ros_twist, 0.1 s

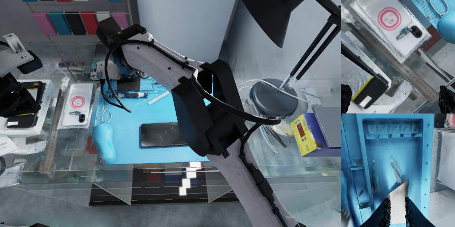R 469 112 19, 30 14 -94, 95 -2 30, 17. L 327 325 156, 19 -19 -96, -70 -71 0, 86. Camera 54 -2 561, 48 -3 -87, -3 -100 2

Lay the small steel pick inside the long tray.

right_twist: {linear: {x: -0.002, y: 0.004, z: -0.001}, angular: {x: 0.03, y: 0.00, z: 0.03}}
right_gripper: {position: 0.029}
left_twist: {linear: {x: 0.000, y: 0.000, z: 0.000}, angular: {x: 0.00, y: 0.00, z: 0.00}}
left_gripper: {position: 0.046}
